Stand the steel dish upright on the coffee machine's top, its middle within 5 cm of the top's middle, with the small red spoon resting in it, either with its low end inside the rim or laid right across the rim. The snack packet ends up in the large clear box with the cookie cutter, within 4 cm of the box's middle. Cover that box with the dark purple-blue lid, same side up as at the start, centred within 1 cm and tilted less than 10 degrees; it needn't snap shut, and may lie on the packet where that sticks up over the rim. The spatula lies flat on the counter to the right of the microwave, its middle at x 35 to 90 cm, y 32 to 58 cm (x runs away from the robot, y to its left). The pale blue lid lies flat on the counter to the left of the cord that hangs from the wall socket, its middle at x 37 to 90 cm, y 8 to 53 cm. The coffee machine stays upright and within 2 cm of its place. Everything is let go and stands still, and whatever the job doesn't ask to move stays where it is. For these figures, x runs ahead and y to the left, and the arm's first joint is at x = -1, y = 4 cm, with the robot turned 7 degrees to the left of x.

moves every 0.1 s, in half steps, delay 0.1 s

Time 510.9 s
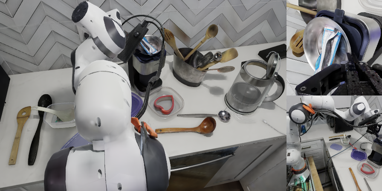C552 R498650428546577543444563447002e489597281

R502496496
R501498494
R501500494
R501500494
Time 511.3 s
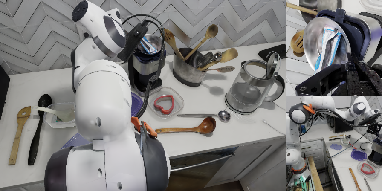C552 R499649429546577544444563447002e488598282

R501500494
R501500494
R501500494
R501500494
R501500494
R501500494
R501502494
R501502494
R499504496
R500504497
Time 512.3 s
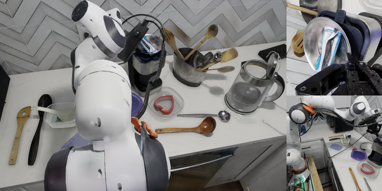C552 R499649428546577543444563447002e489597281

hold
hold
R498500501498500501518
R498500501500500500518
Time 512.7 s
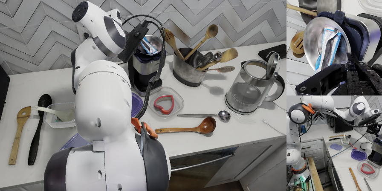C552 R499649428546577543444563447002e489597281

R498500501500500500516
R498502501498500501507
R498502501
R498504501
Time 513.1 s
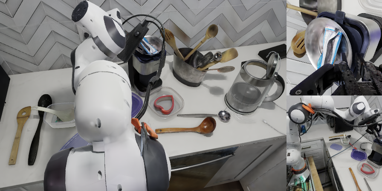C552 R499649428546577543444563447020e489597281

R498504501
R498504501
R500504503
R500502503
R500502503
R499500506
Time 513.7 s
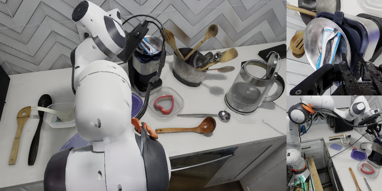C552 R499649427546578543443563447020e489597281

R499500506
R499500506
R499500506
R499498506
R501498504
R500498503
hold
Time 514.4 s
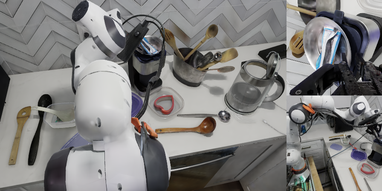C552 R499650428546578543443563446020e489597281

hold
hold
R489468488500500503500
R477436477499500506500
R486420483495496521510
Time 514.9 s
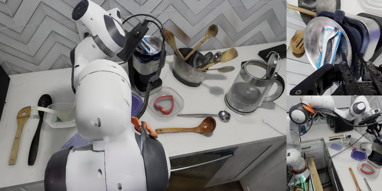C552 R498648428545578542443562446020e489597281

R500418493491494533510
R522434507488492542514
R542452522488492545506
R549474534488492545512
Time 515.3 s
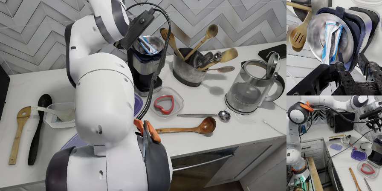C552 R496638426532586540436551443031e489597281

R547490545488492545507
R542504549490494544512
R539508548491494539506
R536510543493496532505
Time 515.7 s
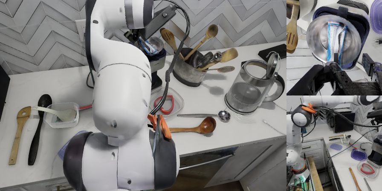C552 R502636429505594533428526436047e494602289

R531508537496498525506
R525504531497498520507
R523502525497500517505
R522500524497500517500
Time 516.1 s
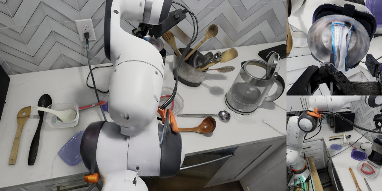C552 R506638433490595530427513433056e498608298

R523502523499500516500
R526502523499500516500
R524502517500502510500
R520498515499504506500
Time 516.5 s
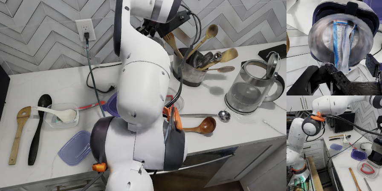C552 R507639435482594528427506431056e501612303

R515496511
R510494507
R512494506
R513496505
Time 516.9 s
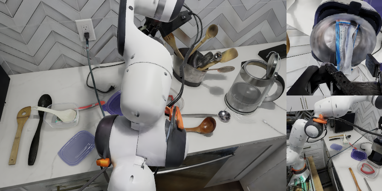C552 R508639436480594527428505431056e503615306

R512496504
R508498501
hold
hold
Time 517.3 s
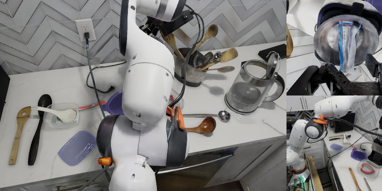C552 R509638436480594528427505432056e503616306

hold
hold
hold
hold
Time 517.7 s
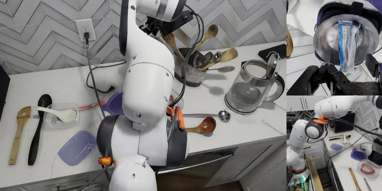C552 R509638436480594528426504433056e503616306

R498526504497500500500
R495544506494500499500
R491558509493502500500
R490560510493502500500
R489552508494502499500
R493540507
